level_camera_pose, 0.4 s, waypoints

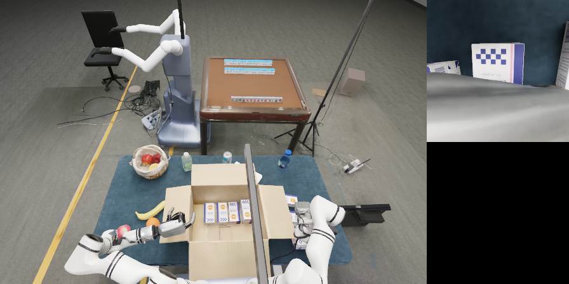R 487 1208 511, -13 98 -14, 10 15 98, 83, tips -28 80 131, -43 150 141, -39 72 81, -50 83 67, -67 79 58. L -125 967 434, 25 53 81, 96 -4 -27, 87, tips 27 74 134, 48 149 144, 39 75 76, 52 82 65, 66 79 53. Camera 1277, 1 75 66, 100 -1 0
R622802378487598486510515598083t500500500i500500500m500500500r500500500l500500500 L469742359525553581596496473087t500500500i500500500m500500500r500500500l500500500

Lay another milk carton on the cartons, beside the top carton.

R622802378487598486510516598046t501507496i500492501 L469742359525553581596496473094t500501500i500499500
